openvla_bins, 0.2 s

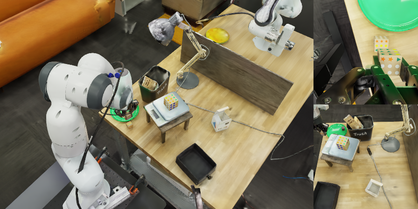R -157 62 1425, 0 60 80, 82 -45 34, 29. Camera 1295, 0 -60 -80

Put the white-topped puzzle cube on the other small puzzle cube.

128 128 128 128 128 128 0
